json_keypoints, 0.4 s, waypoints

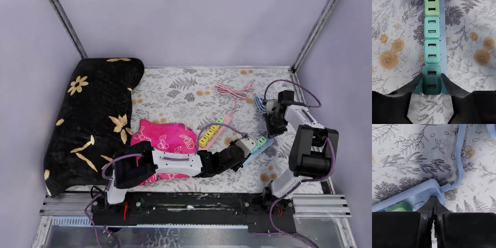R 298 -353 44, 25 5 -97, 18 -98 -1, 0. L 177 -200 90, 53 -69 -50, -79 -61 0, 27. Camera -181 3 952, 51 2 -86, 1 -100 -2
{"right": {"points": [268.1, -359.6, 159.7, 296.5, -343.3, 43.8, 300.2, -363.0, 43.6]}, "left": {"points": [114.2, -117.3, 149.9, 158.8, -214.1, 90.1, 195.7, -185.8, 89.9]}}

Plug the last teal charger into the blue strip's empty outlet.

{"right": {"points": [263.2, -359.0, 149.4, 288.6, -341.9, 32.9, 292.3, -361.6, 32.6]}, "left": {"points": [111.9, -111.1, 126.4, 165.2, -195.2, 58.6, 181.1, -183.1, 59.1]}}
